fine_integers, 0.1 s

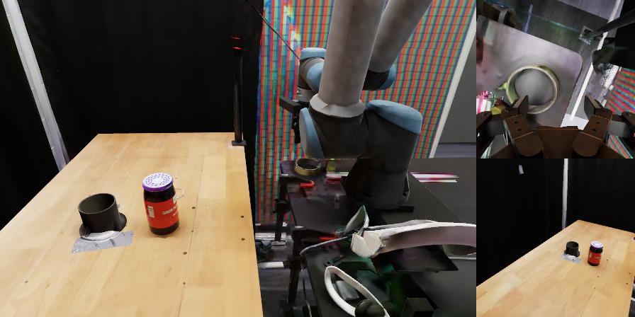R 145 -252 58, 0 0 -100, 38 -93 0, 70. Camera 329 656 471, 3 -89 -46, -100 -4 0
14489,-25239,5822,30819,6017,-1,7033

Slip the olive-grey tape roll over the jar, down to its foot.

14536,-25171,3645,30823,5979,-2,3017
